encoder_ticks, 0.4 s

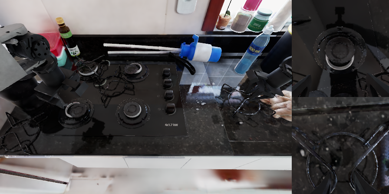R joints 38 -132 -3 103 -60 0 44, 515 -372 55, 1 33 -94, 100 -6 -1, 32. L joints 94 78 -96 -119 0 20 87, 458 335 125, 0 0 -100, -93 36 0, 77. Torso joints -338. Base. Head 0 54. Camera 160 59 538, 59 0 -81, 0 -100 0
2479,542,2013,3221,1371,2043,2545,32,3115,2934,953,690,2046,2276,3039,77,-338,0,0,2048,2048,2665

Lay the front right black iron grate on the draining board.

2502,545,2008,3214,1374,2044,2529,0,3049,2934,1004,690,2030,2276,3038,78,-338,0,0,2048,2048,2665
